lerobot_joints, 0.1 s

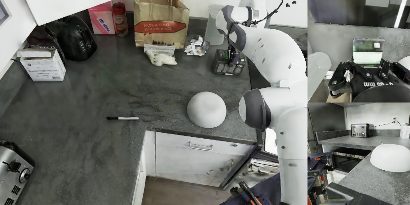R joints -23 65 -12 -42 13 106 -91, 704 -374 62, 0 1 -100, -85 53 1, 85. Camera 136 301 836, 52 -25 -81, -43 -90 0
{"j1.pos": -23.1, "j2.pos": 64.6, "j3.pos": -12.1, "j4.pos": -42.1, "j5.pos": 12.6, "j6.pos": 105.6, "j7.pos": -91.3, "grip.pos": 97}

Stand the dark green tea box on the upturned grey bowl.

{"j1.pos": -23.1, "j2.pos": 66.0, "j3.pos": -12.3, "j4.pos": -39.9, "j5.pos": 12.3, "j6.pos": 105.0, "j7.pos": -90.8, "grip.pos": 93}
